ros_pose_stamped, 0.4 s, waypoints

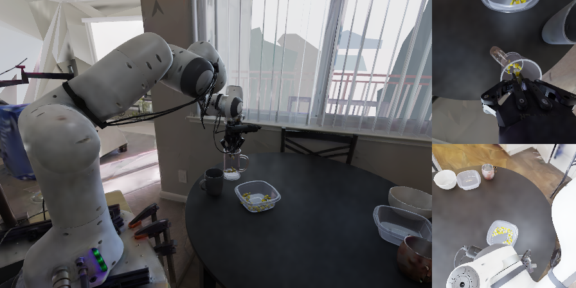R 681 292 123, 0 0 -100, -96 28 0, 13. Camera 21 -518 611, 53 76 -38, 82 -57 1
pose: {position: {x: 0.6814, y: 0.2918, z: 0.1228}, orientation: {x: -0.602, y: 0.798, z: 0.002, w: 0.000}}
gripper: {position: 0.0125}

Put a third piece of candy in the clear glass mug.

pose: {position: {x: 0.6797, y: 0.2909, z: 0.1257}, orientation: {x: -0.602, y: 0.799, z: -0.001, w: 0.000}}
gripper: {position: 0.0251}
